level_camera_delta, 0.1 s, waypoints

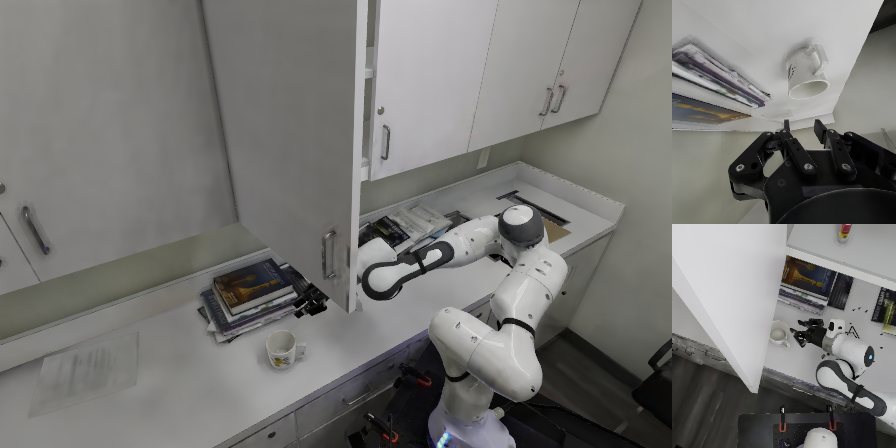R -117 880 830, -80 55 -24, 18 -16 -97, 45. Camera 1056, 0 56 83, 100 0 0

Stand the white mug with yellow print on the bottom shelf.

R493515507500496502501
